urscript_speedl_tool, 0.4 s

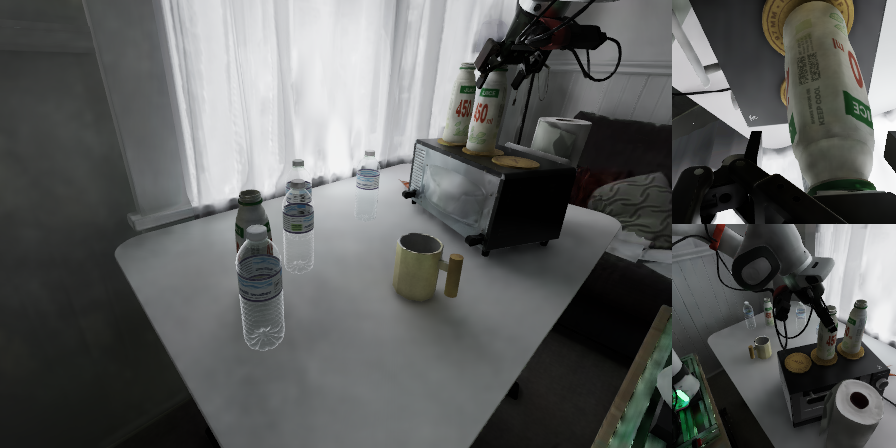R 376 42 828, -7 87 49, -99 0 -15, 88. Camera 399, 1 44 90, 100 -3 0

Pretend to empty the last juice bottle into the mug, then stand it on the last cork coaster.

speedl(in_tool([-0.012, 0.075, -0.160, 0.01, 0.01, -0.09]), a=5)
rq_move(0)
